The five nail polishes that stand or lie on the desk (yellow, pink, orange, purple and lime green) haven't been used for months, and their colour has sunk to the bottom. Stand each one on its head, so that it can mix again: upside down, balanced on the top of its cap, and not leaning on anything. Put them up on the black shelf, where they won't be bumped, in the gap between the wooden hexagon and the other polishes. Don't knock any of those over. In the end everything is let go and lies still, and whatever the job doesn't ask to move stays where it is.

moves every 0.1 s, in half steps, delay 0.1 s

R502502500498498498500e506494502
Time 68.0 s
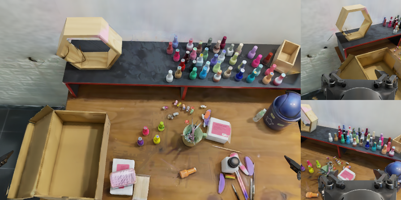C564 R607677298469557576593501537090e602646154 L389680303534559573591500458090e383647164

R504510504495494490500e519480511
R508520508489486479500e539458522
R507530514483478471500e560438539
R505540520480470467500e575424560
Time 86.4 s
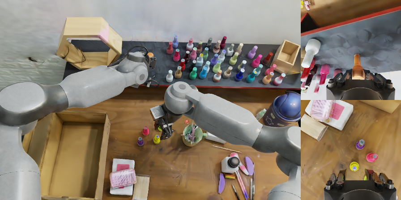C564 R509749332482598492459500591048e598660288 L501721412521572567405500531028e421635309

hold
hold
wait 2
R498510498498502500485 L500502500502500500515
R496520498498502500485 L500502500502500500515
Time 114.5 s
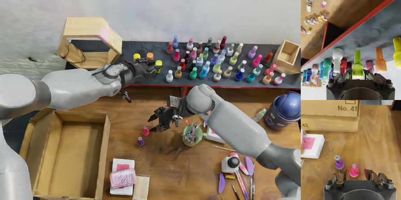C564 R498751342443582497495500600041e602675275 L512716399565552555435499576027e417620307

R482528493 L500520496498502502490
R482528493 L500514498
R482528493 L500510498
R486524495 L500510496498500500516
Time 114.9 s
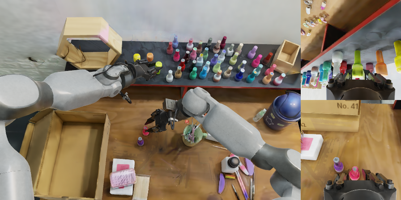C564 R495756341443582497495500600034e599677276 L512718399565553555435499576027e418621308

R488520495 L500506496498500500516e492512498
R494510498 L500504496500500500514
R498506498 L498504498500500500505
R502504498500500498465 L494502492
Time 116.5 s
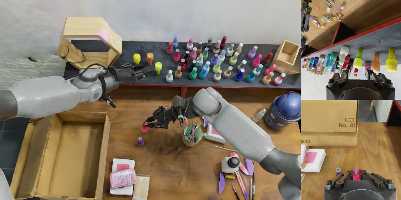C564 R494743341427568498499502600017e605676270 L499707388570549553432522570042e398616298

R517430511496510536490 L468458462481492475500
R517430513496510536490 L470454466481490475500
R513428515496508536490 L472454467481490475500
R511428515494508534490 L474454467481492473500
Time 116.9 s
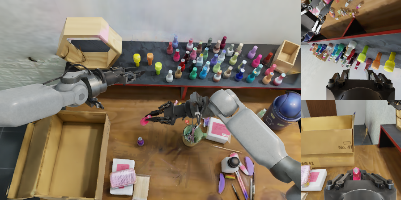C564 R496728343411546501503505600017e609678264 L492699381574543551433544560042e386616290

R507430516494510536490 L474454467481492473500
R505428518496510536490 L474456469481490475500
R503432516496508536490 L478454469481490475500
R497428518496508536490 L480452469481492475500
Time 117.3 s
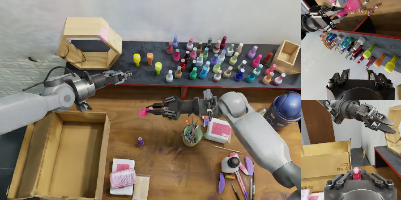C564 R496714346403525505507509599017e609680260 L486692376577537551438562549042e378616281

R495428520496508536490 L478452469481492475500
R493426518496508538490 L479452471483490475500
R491428520496508538490 L481454471483490475500
R487430519496508538490 L485454471481492475500
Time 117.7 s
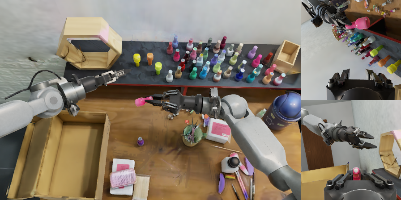C564 R496699350401500510510514599017e607684258 L481684370579530553448578534042e371617272

R487428521496508538490 L483454473481492473500
R485428521496508538490 L485452473483492473500
R483428523496508538490 L485454473483492475500
R481430523496508538490 L489454473483492475500
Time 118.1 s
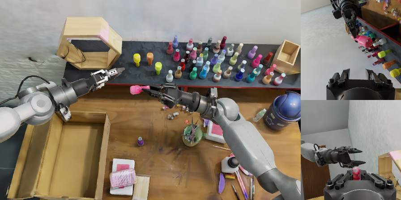C564 R493682354406471517511520597017e599691257 L477674365581521555464592517042e365619262

R479430525496508538490 L489454473481490475500
R477430525496506538490 L491456474481490477500
R477430525496506538490 L493452476483492477500
R481442521498506532490 L495460480487494479500
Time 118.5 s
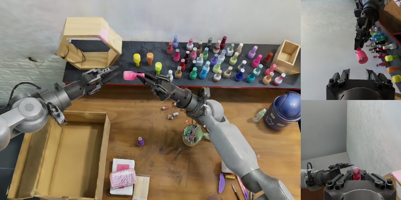C564 R489668359417449522510526596017e590698258 L474666360579515559480598501042e361621253

R483454517499506526490 L497468484491496484500
R491476510497504514490 L501482488494498492500
R496490504 L500490494
L500494498
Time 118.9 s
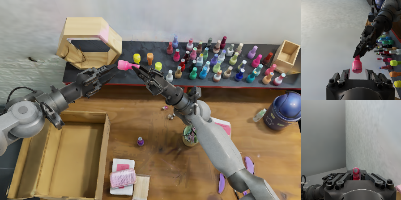C564 R486661362426438526509528595017e582701259 L474662358579512560490599494042e359622249

R502496500 L500496500
L500496500
L500496500
hold
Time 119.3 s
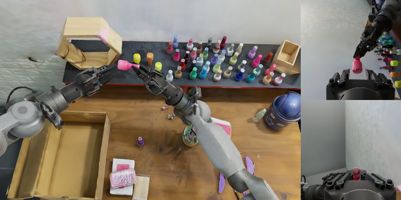C564 R486661362426438526509528595017e582701259 L474661358579511560490599494042e359622249

hold
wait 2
R496500498 L506502504
R492500494 L512502509500500502500
R487498489 L515502513
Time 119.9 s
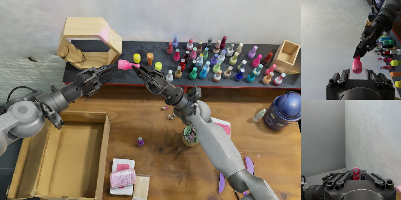C564 R486661362426438526510529595017e582701258 L474661358579512560490599494042e360622249

R485498487 L515502513
R485498487 L511504513
R485500489 L511502511502500502500
R486500491 L507500510
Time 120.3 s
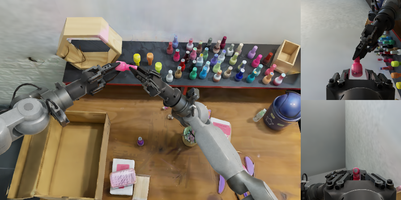C564 R484660360426438526510529595017e581702257 L477662360579512560489599494042e361621253

R490500491 L508500506
R494500496 L502500504500500500460
R496500498 L502500502500500500460
L500500502500500500470
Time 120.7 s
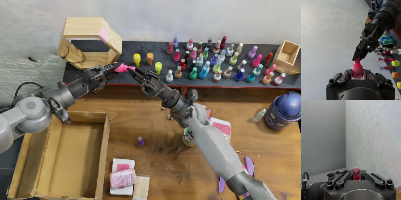C564 R483660359426438526510529595017e581702257 L478662361579513560488599495030e362621255

L500500502500500500473
L500500502500500500473
L500500502500500500473
R498502498502500500516
R498502498502500500516
R498500498500500500513
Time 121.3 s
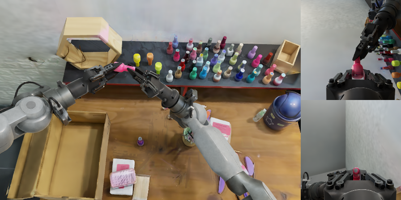C564 R483660359426438526510528595022e581702257 L478662361579513560488599495029e362621255

hold
hold
hold
hold
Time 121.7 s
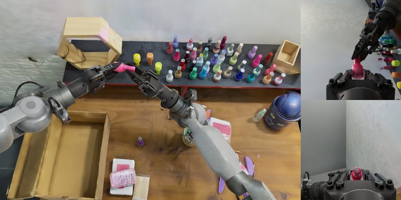C564 R482660359426437526510528596031e581702257 L478662361579513560488599495029e362621255

R506496504500500500519 L496494504
R512492509500500500519 L490490507
R521482517500500500513 L477480515
R527474523 L469472520
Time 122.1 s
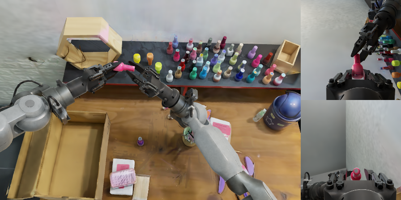C564 R484659360426438526510529595047e581702257 L477661362579513560488599495029e362620255

R519480517 L477480515
R508490506 L490490507
hold
hold
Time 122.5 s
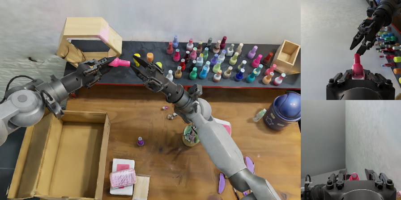C564 R486656362426438526510528595049e582701259 L474658364579513560488599495029e361620253

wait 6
R490512495498498494500e506498500
R461546480493492478500e520494495
R430596458488488453500e541486486
R417650434485486433500e561478479
R432704414484488417500e576470470
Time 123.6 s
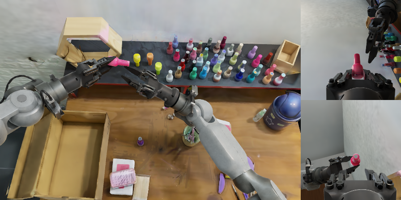C564 R476670357413458524511532594049e588699257 L474658364579513560488599495029e361620253

R465744400487492403500e582462466
R515758397493496400500e584456462
R563746401499500402500e580452462
R598714415505502410500e572452464
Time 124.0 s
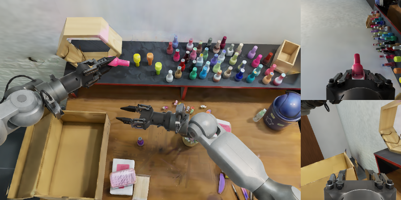C564 R473719340406525522529525592049e602691252 L474658364579513560488599495029e361620253

R610662432510502424500e560454469
R601610453511502442500e545462474
R566560469508500464500e529476483
R527522485505500486500e512490493
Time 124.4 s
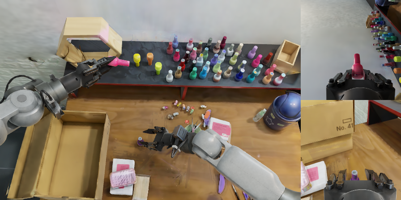C564 R492749329429565527538503592049e613684246 L474658364579513560488599495029e361620253

R504504494
R498502496
hold
hold
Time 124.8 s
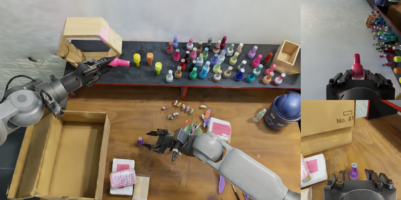C564 R494751328431567528538501592049e614683246 L474658364579513560488599495029e361620253

hold
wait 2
L504514502500502506490e504498508
L513554511499506522490e512490533
L525606521498510544490e529480566
